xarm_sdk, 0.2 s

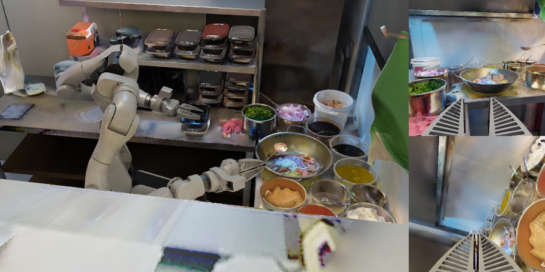R 472 -321 274, 91 41 -10, 5 -33 -94, 3. L 309 235 161, 90 -41 -13, -42 -91 0, 38. Camera 105 -1482 1219, 11 82 -56, 99 -13 0
right.set_servo_cartesian([471.6, -320.7, 273.5, -95.8, -18.5, -63.6])
right.set_gripper_position(25)
left.set_servo_cartesian([308.9, 234.6, 160.9, -178.5, -82.5, -26.1])
left.set_gripper_position(269)

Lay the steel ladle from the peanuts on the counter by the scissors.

right.set_servo_cartesian([466.1, -285.7, 274.4, -97.4, -18.6, -57.3])
right.set_gripper_position(0)
left.set_servo_cartesian([306.3, 229.6, 164.5, -168.6, -83.5, -39.4])
left.set_gripper_position(280)
